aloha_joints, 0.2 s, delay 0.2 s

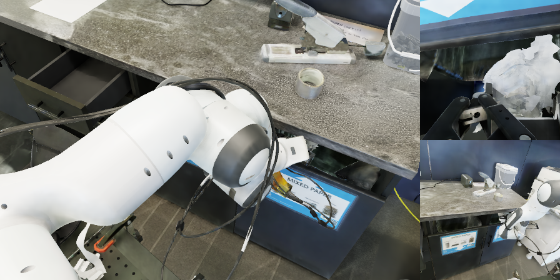R joints -3 79 3 -89 0 226 -4, 756 -7 -127, 84 -1 -54, 1 100 0, 58. Camera 50 -275 726, 47 44 -76, 68 -73 0
[-0.055, 1.381, 0.058, -1.550, 0.001, 3.946, -0.073, 0.66]

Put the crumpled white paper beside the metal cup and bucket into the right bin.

[-0.034, 1.568, 0.055, -1.237, 0.040, 3.924, -0.084, 0.24]
